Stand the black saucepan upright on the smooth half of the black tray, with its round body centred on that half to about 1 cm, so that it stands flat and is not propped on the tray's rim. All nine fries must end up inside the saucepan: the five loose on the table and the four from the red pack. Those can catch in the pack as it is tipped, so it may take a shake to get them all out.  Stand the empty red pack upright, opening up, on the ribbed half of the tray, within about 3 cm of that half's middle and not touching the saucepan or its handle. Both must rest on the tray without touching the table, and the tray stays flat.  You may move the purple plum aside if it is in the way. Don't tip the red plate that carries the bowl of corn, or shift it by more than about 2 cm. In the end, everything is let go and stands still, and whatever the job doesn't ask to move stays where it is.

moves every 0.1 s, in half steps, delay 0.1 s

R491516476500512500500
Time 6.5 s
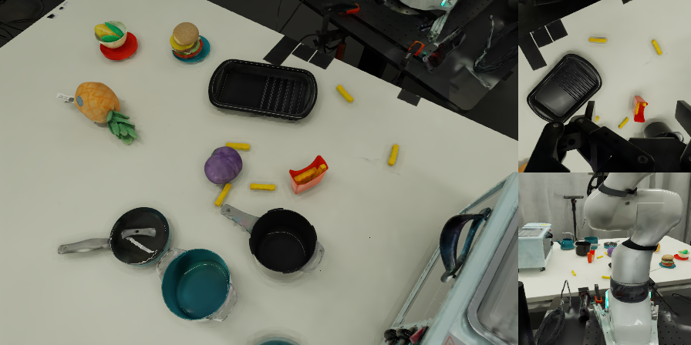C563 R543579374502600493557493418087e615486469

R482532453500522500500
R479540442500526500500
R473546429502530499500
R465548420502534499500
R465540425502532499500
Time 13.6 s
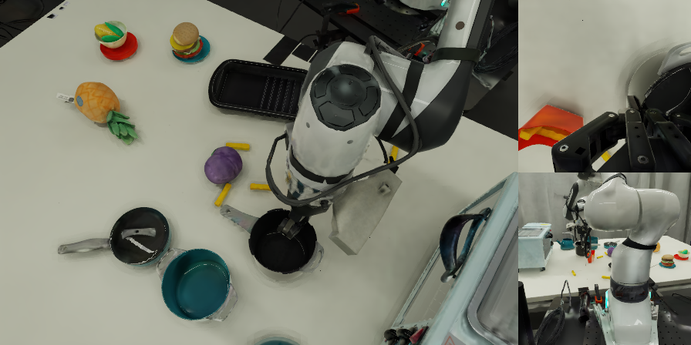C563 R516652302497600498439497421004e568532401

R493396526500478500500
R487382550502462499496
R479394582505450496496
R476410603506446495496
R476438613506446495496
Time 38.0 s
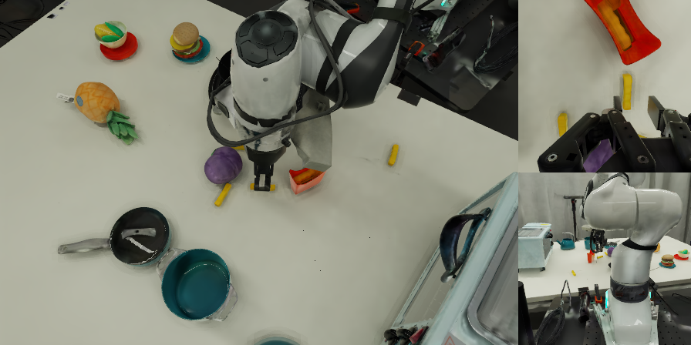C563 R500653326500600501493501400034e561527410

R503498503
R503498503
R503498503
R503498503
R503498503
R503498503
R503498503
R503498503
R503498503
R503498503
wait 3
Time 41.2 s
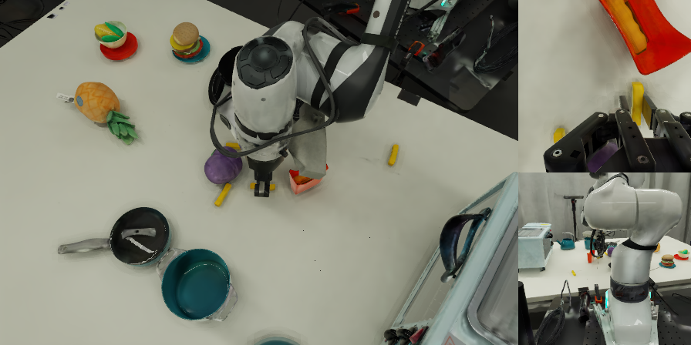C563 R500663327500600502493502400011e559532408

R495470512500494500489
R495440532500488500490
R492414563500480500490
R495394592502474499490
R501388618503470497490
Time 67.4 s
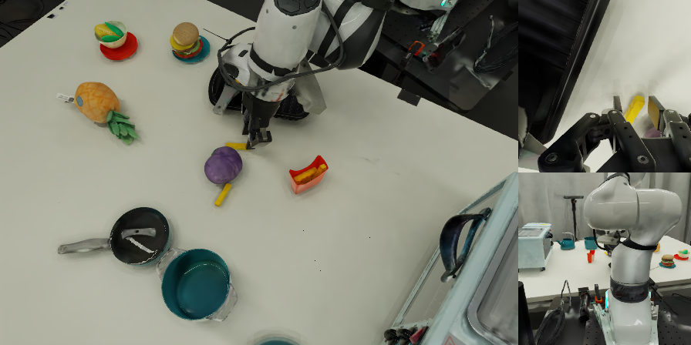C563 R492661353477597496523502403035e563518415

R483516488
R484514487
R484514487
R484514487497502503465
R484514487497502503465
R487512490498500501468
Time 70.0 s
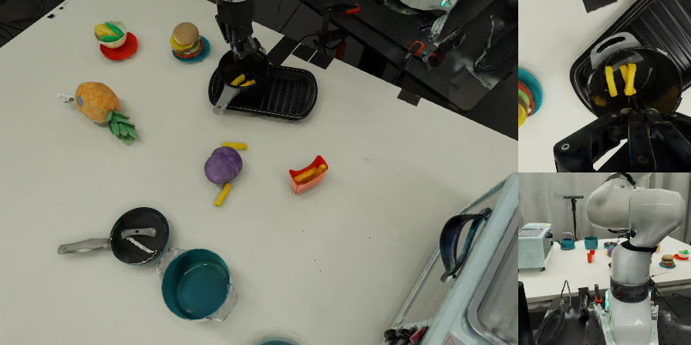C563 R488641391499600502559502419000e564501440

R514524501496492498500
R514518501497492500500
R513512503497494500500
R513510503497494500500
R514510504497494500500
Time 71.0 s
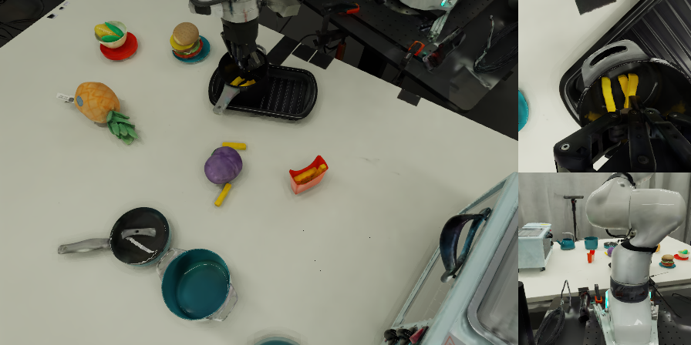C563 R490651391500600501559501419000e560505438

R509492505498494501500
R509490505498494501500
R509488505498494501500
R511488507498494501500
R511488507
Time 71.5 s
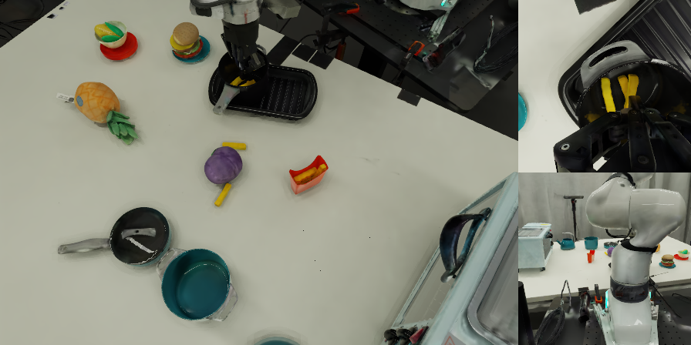C563 R490651391499600501559501420000e560505438

R509488505
R507488505
R505490503
R501494502
hold
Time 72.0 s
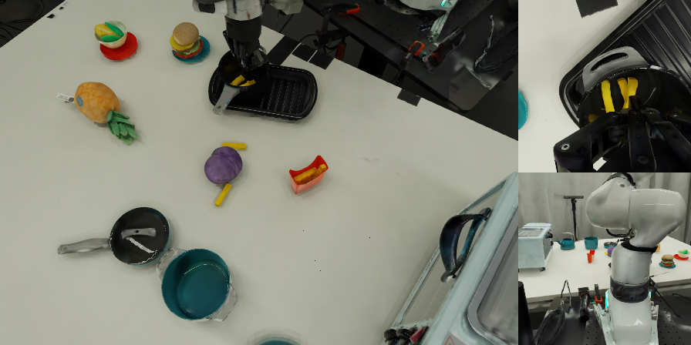C563 R491650392499600501561501421000e561504439

hold
hold
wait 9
R499464496502500499514
R496424493500500500506
R493414467502500499517
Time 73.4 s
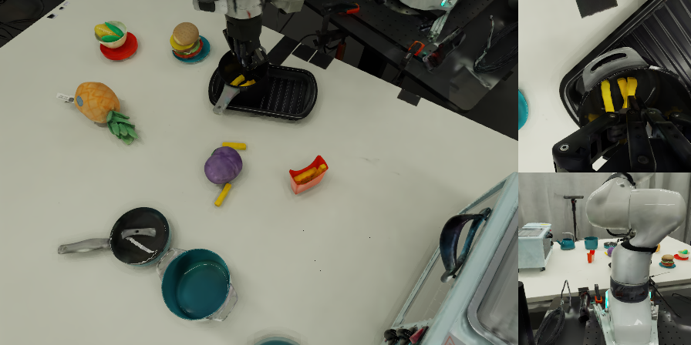C563 R491649391499600500561501421007e562504439

R493414444500500497509
R496436441500500497511
R494464427502502496515
R492484418502504496513
R492496418502504496513
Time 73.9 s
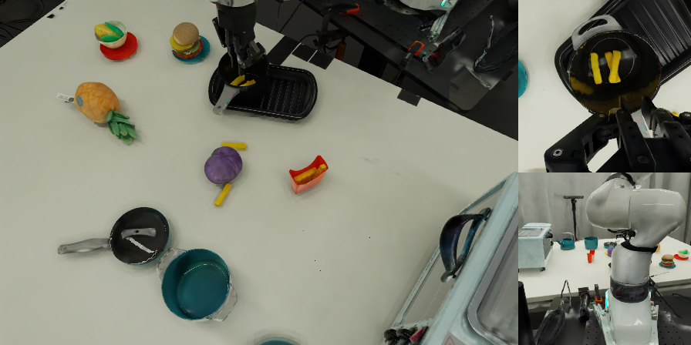C563 R488637382498600499563501423025e565502439

R487506412502504496517
R484512407505504496514
R482514414505504496511
R481516410505504496515
R478518407503504497513
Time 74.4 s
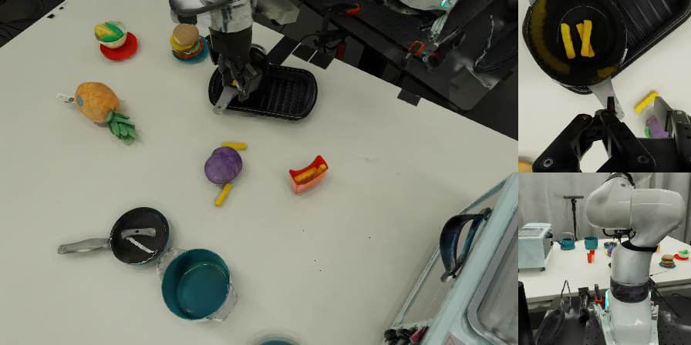C563 R486637366498600499564500423048e561507433

R479516414503504497511
R479518411503502497515
R480520413506502498514
R480518416506502498513
R485514437504504499507
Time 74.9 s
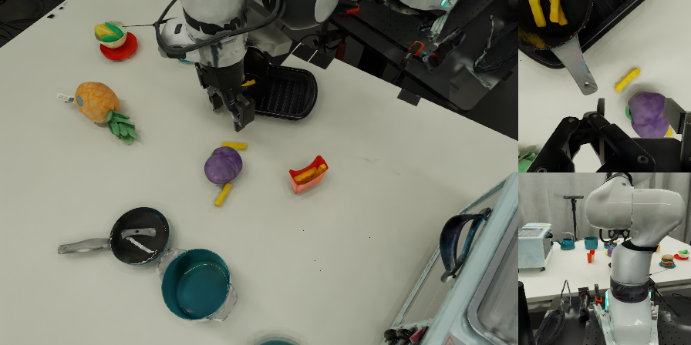C563 R483640351499600499564500423071e557515426

R487514446504504499513
R489512455504504499514
R489508458504504499511
R491506461504504499500
R494504464504504499500
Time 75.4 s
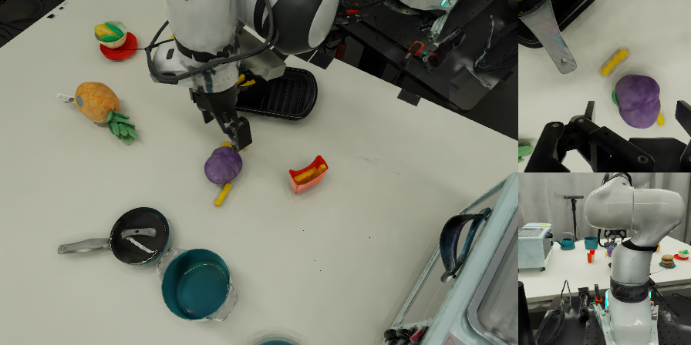C563 R480643342499600499564500423087e554522421

R496504470504504499500
R497504471506502498500
R498504473506502498500
R498504473
R499502477
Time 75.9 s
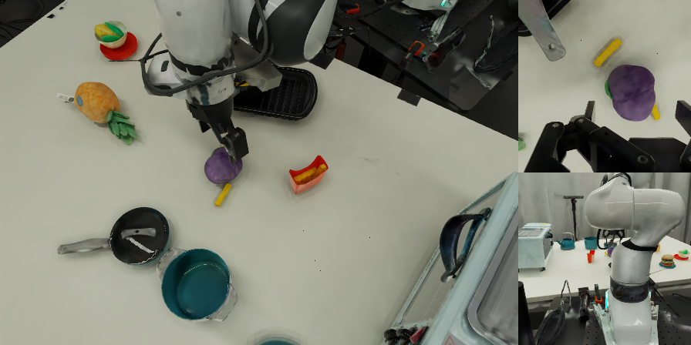C563 R479644338499600499565499424087e553526418

R502502483
R504500489
R504498492
R505496493504504499500
R505496493
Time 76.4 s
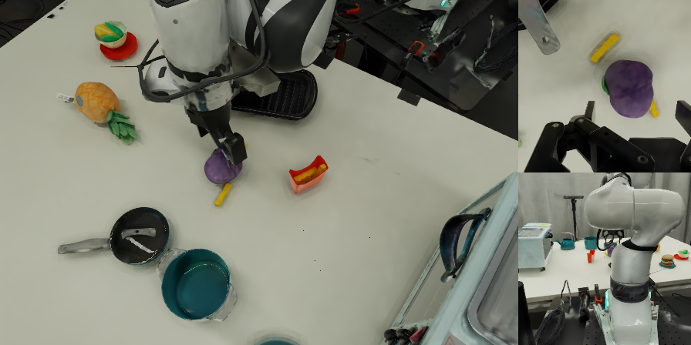C563 R479644336500600499564499423087e552528417

R505498493
R502500496
hold
hold
R498500504
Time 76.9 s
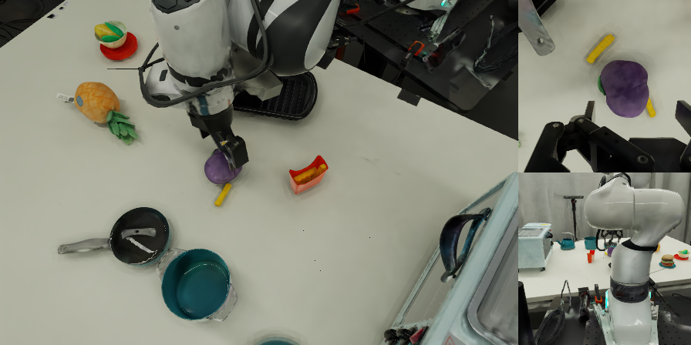C563 R480644335500600501563500423087e553528416

hold
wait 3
R503522500
R503546500
R503568500
R500582497
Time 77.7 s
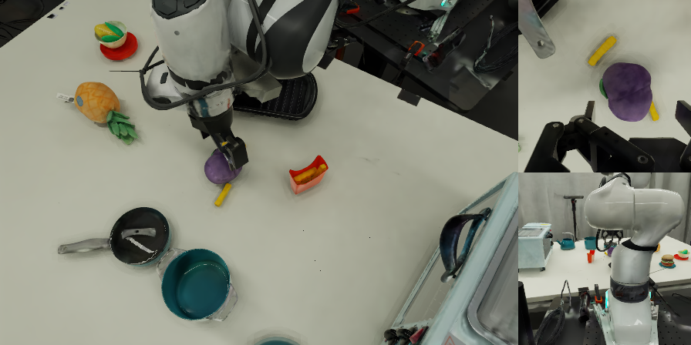C563 R480648337501600502563501423087e552531415

R494580492
R490574490497500505500
R488558489497500505500
R487546487495500507500
R489526486495500507500
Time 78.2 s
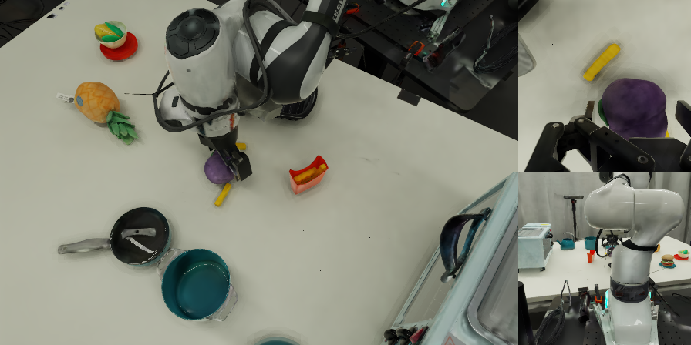C563 R481660337502600503563501423087e550536413

R488514489495500504500
R488506489
R490502490
R491502492495500504460
R492504494497500503460
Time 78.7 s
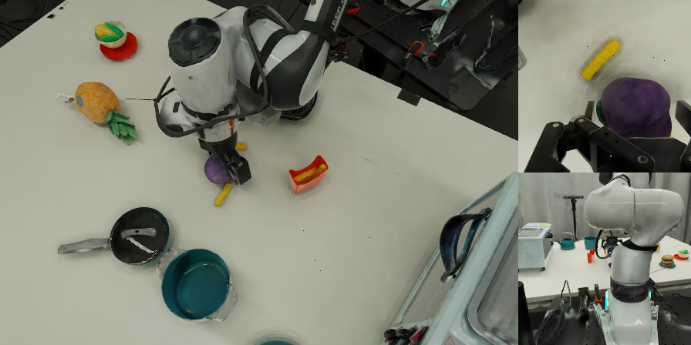C563 R480662336501600502564501423085e550538413

R493504495497500503460
R496504495497500503460
R497502497498500501460
R499502498498500501460
R490474500500500500460
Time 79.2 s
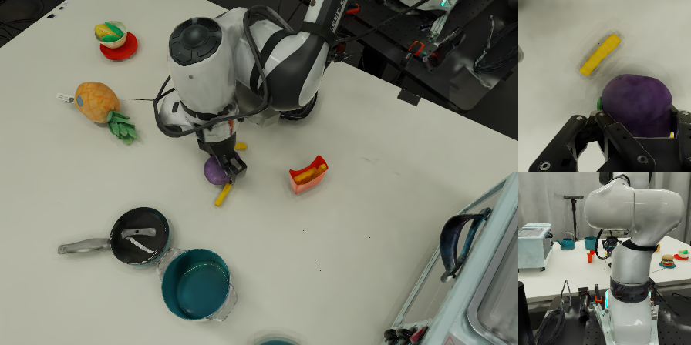C563 R479663335500600501564501423056e549539413

R480448501500500500460
R453448502
R434456508
R426470511
R430494509502498496490
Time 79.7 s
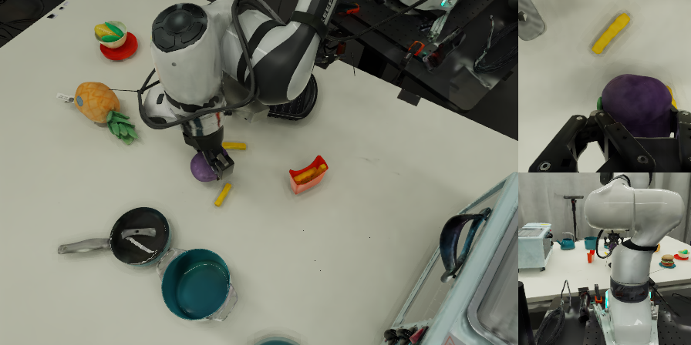C563 R472657335497600500562502422056e549540413

R439512504501496494490
R453520500502496493490
R462518498502496493490
R469512494501496494490
R481510495501496494490
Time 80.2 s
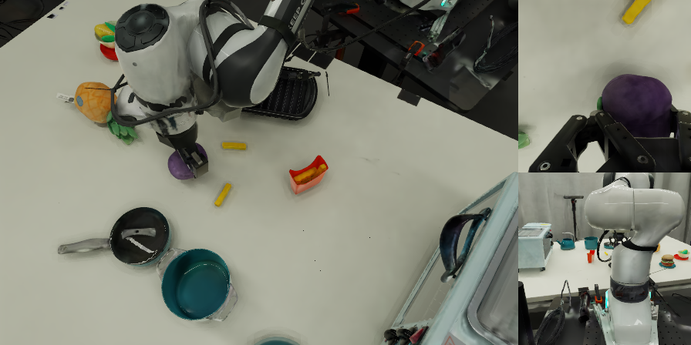C563 R461659336497600501562502421055e545550413

R490510498501496494490
R497510500501494494490
R501512502501494494490
R503512503501496494490
R504506502501496494490
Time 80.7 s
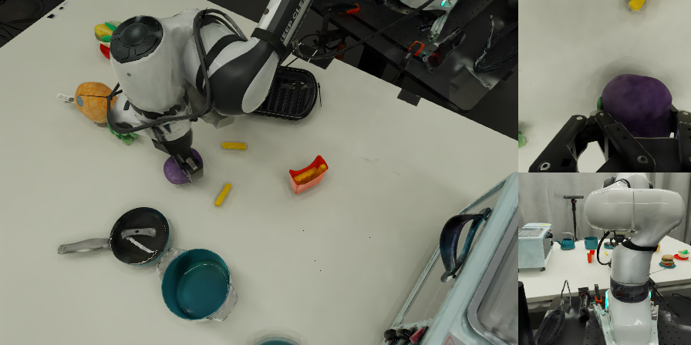C563 R459663336497600501562502422055e544556412

R504500502501496494490
R505500503501496494490
R505498503501496494490
R505498503501496494490
R505498503501496494490
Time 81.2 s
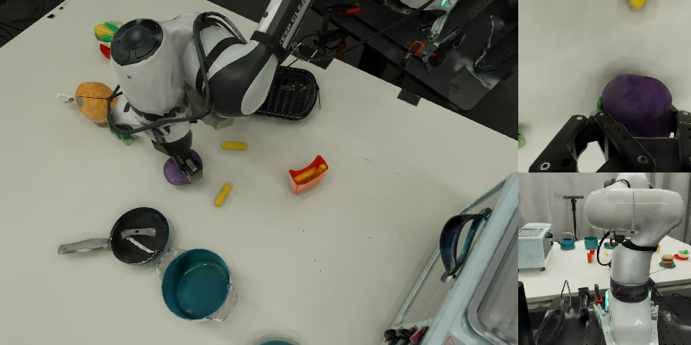C563 R459663335497600500562502422055e544557412

R505498503501496494490
R507500502
R506500501
R504500499
hold
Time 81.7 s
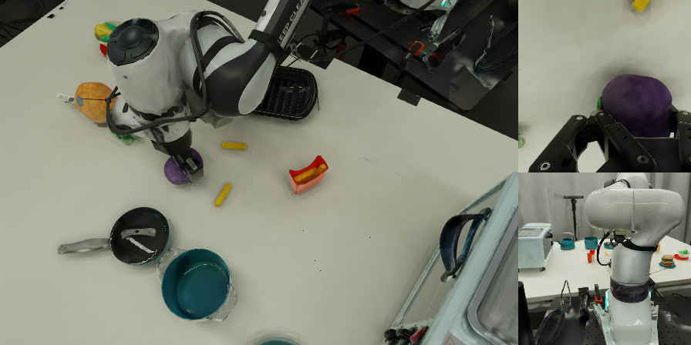C563 R459663336499600501564502423055e544557412

hold
R502500499499500498532
R502498499500500500532
R502498499500500500532
R502498499500500500524
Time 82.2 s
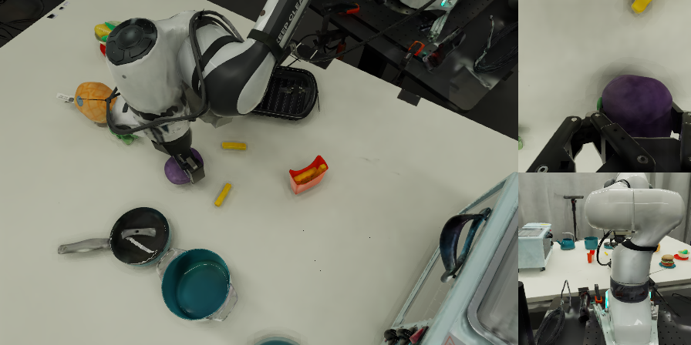C563 R459663336499600501564501423072e543558412

R500494500500502500515
R500492500500502500506
R498454501
R498416501
R501386502
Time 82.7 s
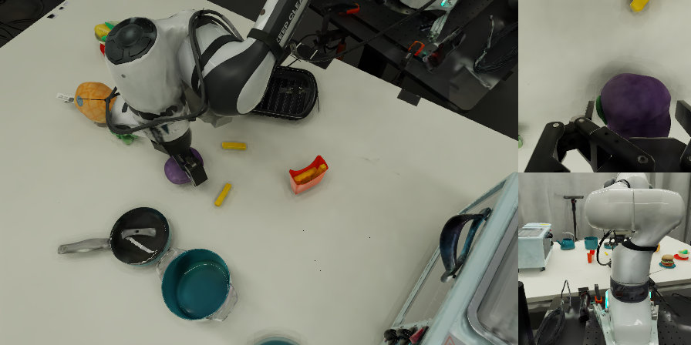C563 R459660335499600500564501423087e544556413

R504368505502506499500
R517382512502522499492
R526402520502536499492
R548434536503548497487
R562458550504552499493
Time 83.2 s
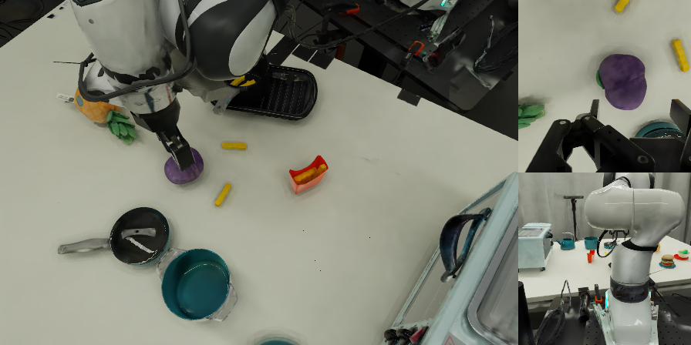C563 R459640334500600499554499416078e546544414

R572478560504556499488
R576490562504556502493
R579502565505558503488
R577510566504558505493
R576522564504558505488
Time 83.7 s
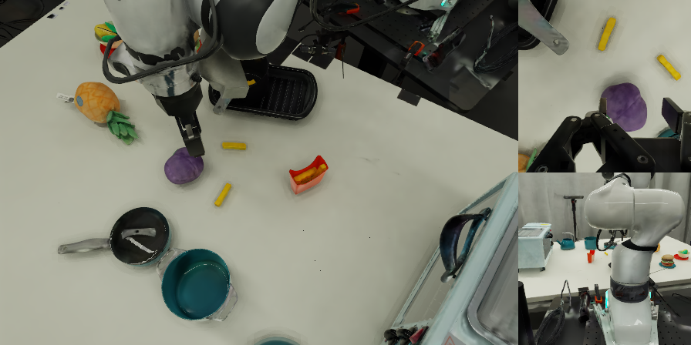C563 R470639340502600501524500403058e551531417

R572528563502558506494
R561532556502554506488
R551530549501550504493
R540526542499542506493
R528512534499530506500
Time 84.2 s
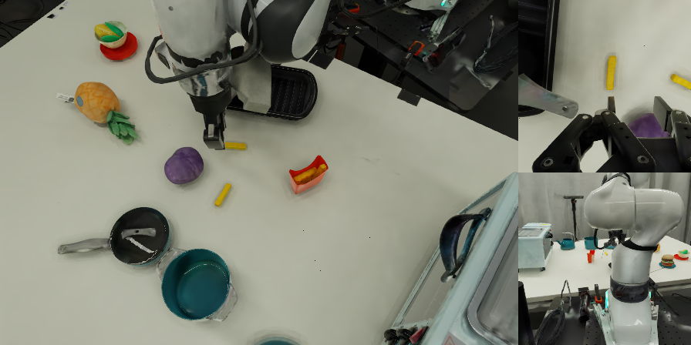C563 R479647346503600502497502400045e555524417

R521508529499526506493
R517506524499524506493
R516506523499524506495
R515506521499522506500
R515506521499522506500
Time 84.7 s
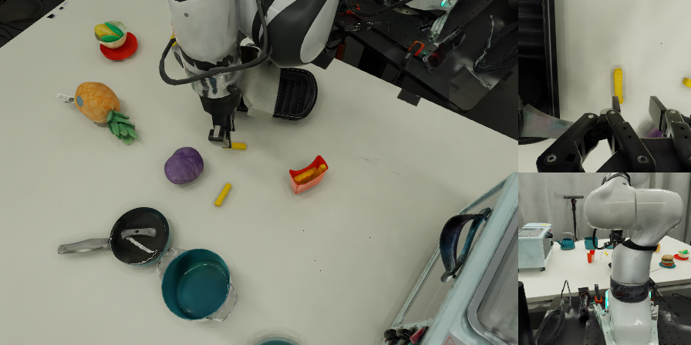C563 R482651349503600501483502401037e556523417

R512506521501520507500
R512506521501520507500
R510500518499516506500
R507496515499512506500
R504492515499510506500
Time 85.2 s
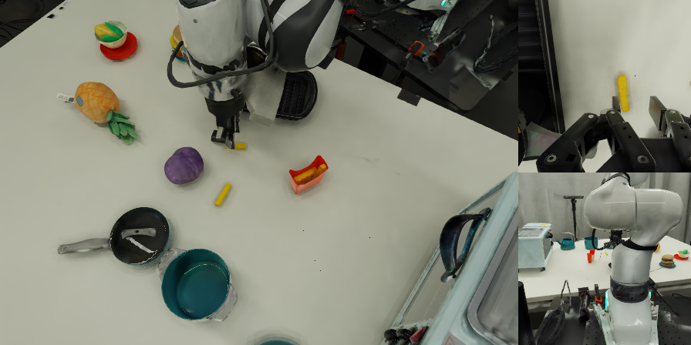C563 R484654350503600502477502403037e557523416

R501492514499508506500
R503492513499508506500
R503492513499508506500
R506492513499506506500
R508494509
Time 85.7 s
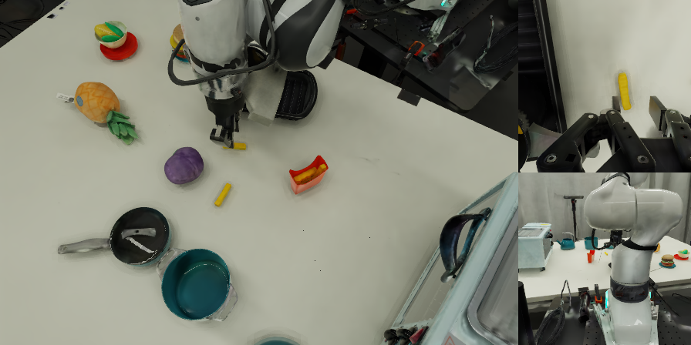C563 R483653350501600501474502403037e558522416

R506496508
R504498505
hold
hold
R497502497
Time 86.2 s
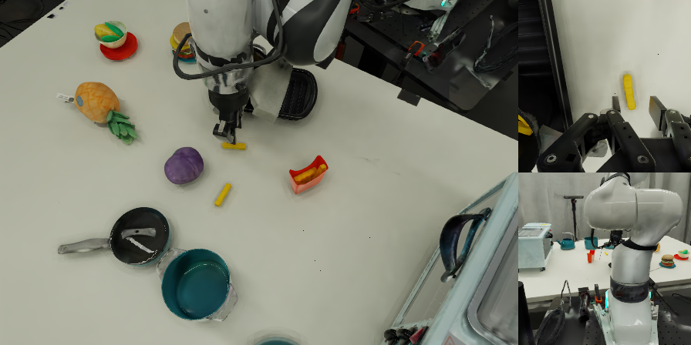C563 R484652352500600501473501404037e559520417

R497502497
R497502497
R497502497
R497502497
R497502497
R497502497
R497502497
R497502497
R497502497
R497502497
R497502497
R497502497
R497504497
R499504498
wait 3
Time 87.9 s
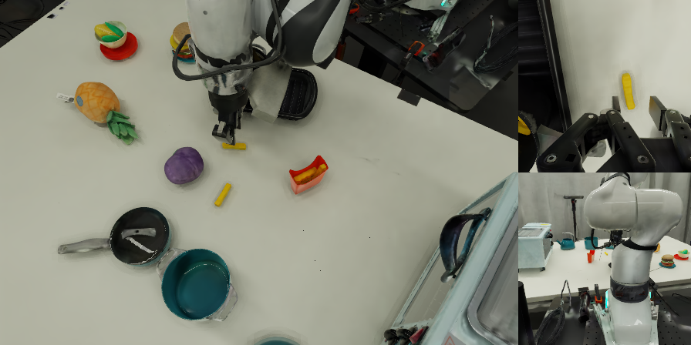C563 R484653351500600501473501404037e559521416

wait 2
R497524500
R493550498
R492560496
R491562495
R492546496
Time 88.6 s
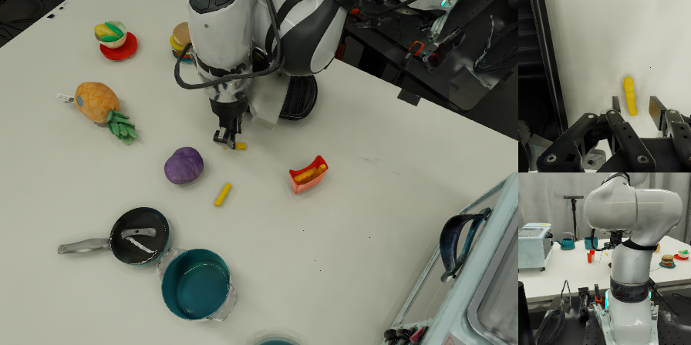C563 R484659351500600502473502404037e558524415

R495530497
R496516498
R499508498
hold
hold
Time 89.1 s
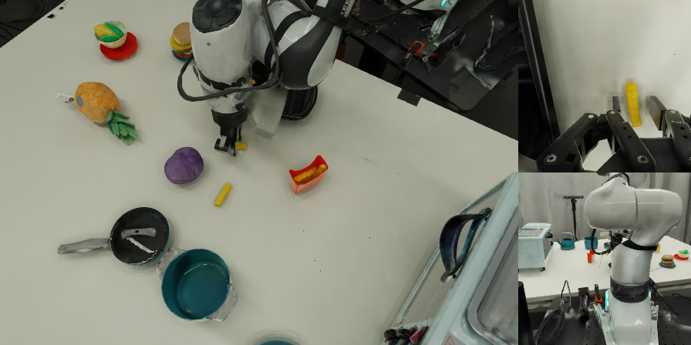C563 R484664351500600502473502404037e556527413

hold
hold
R498500501499502498462
R500500503499500498462
R501500502499500498465
R501500502499500498475
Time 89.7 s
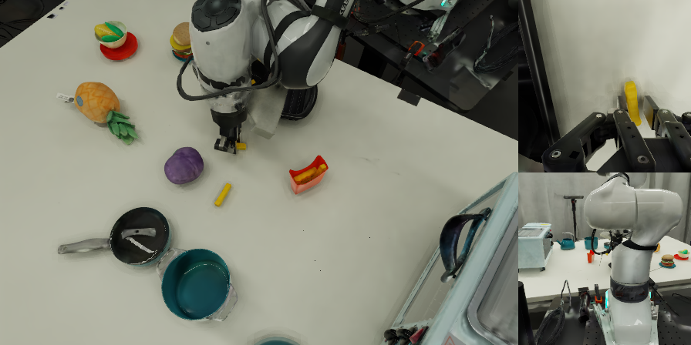C563 R483664351500600501472501404015e556527414

R502466506500492500485
R502432512500482500490
R506398529500470500490
R514374548502460499490
R523370579505454496490
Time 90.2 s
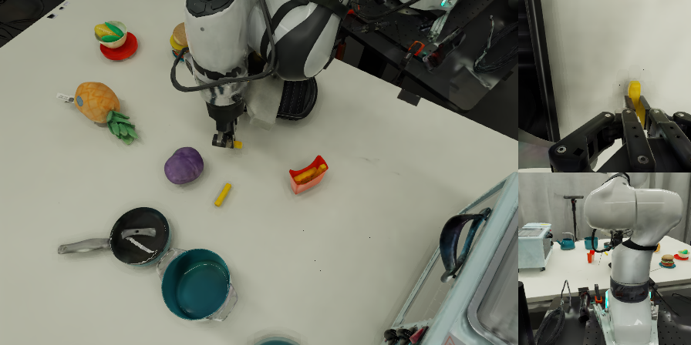C563 R481657351499600499482499402010e557524416

R531376601507450496490
R537402615507452496490
R541426619509456498490
R540448609507462499490
R540464609507464499490
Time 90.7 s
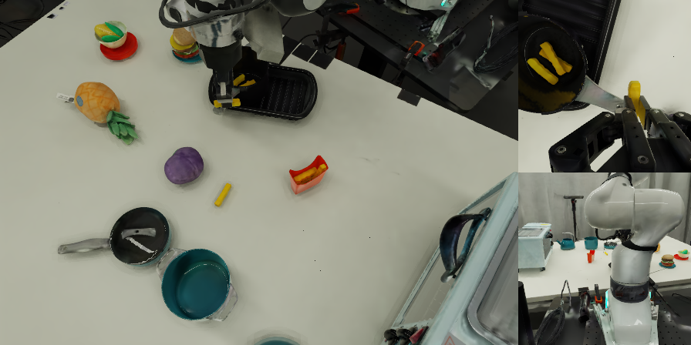C563 R482639364499600498510498400010e561510428

R539474610506462501490
R534480601506466501490
R530498600504466502490
R528514594503468503490
R525518578503474503490
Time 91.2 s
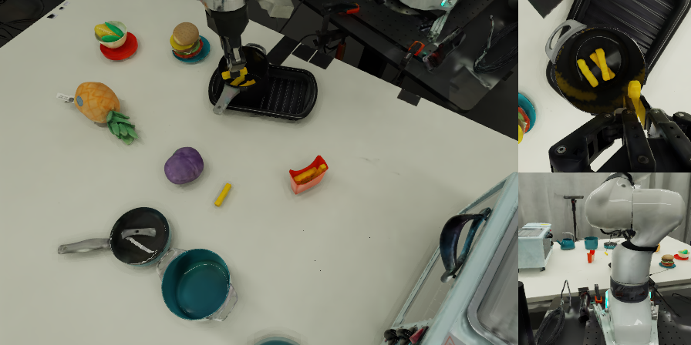C563 R485637381501600500531499405010e565503436

R522532555503484503490
R518536532503490503490
R515538516503494503490
R512540511
R506530511
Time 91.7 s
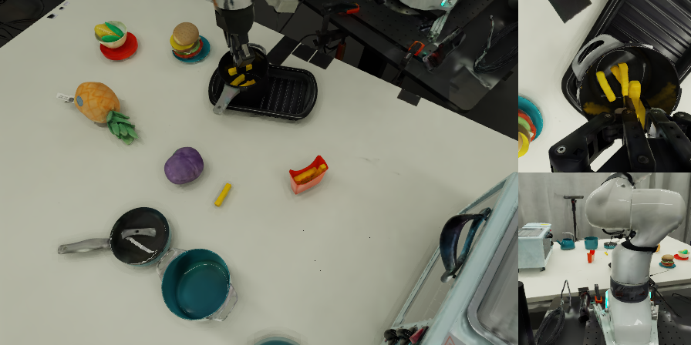C563 R488644389500600499538499408010e564503438

R505526512
R503522510
R505520512
R505520512
R505520512
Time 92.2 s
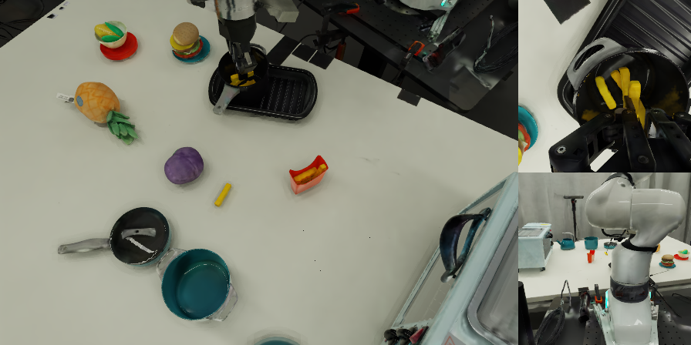C563 R488649389500600499538499408010e562505436

R505520512
R505518512
R505512512
R503506510
R503502510
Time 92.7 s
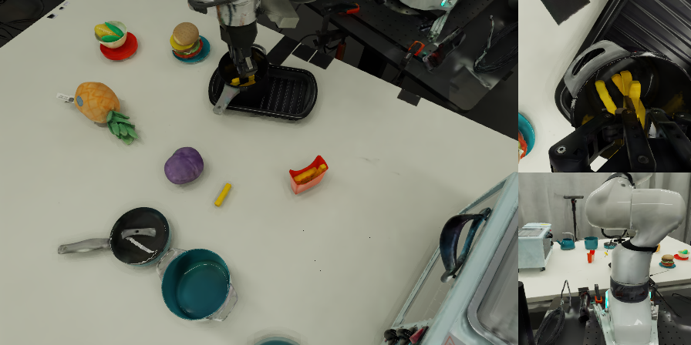C563 R489652389500600500538499408010e560506435

R503500510
R503500510
R503500510
R504498507
R502496506
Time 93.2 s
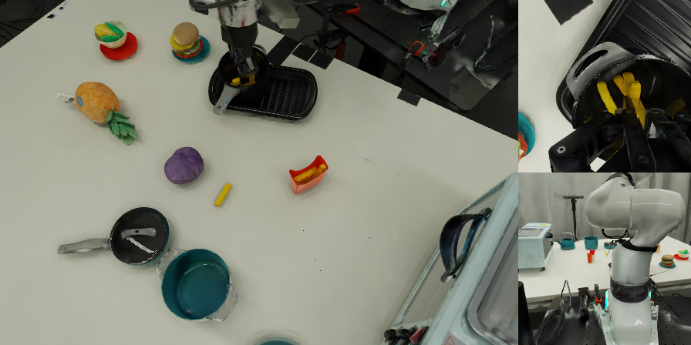C563 R489653390500600500540500408010e560506435

R503496503
R501494502
R501494502
R501494502
R501496502
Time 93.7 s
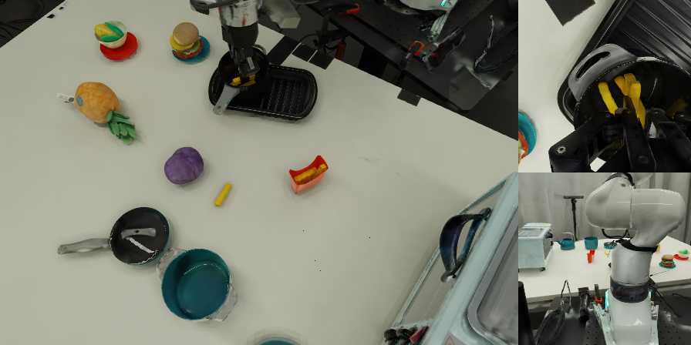C563 R489653390499600501540501408010e560506436

hold
hold
hold
hold
hold
R500500500502500499514
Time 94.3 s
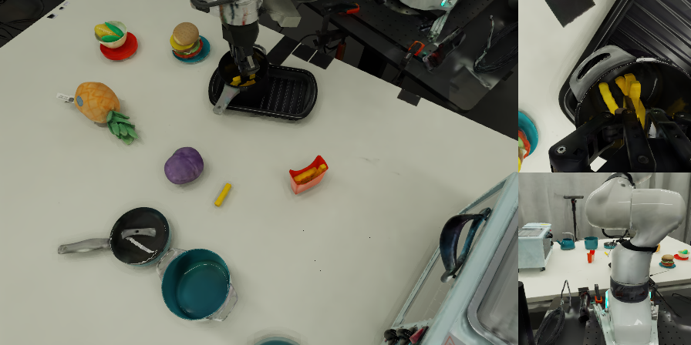C563 R489652391499600501539501408010e561506436

R500500500502500499511
R502498499502500499511
R502494499
R500458497502498499500
R500420497502494499500
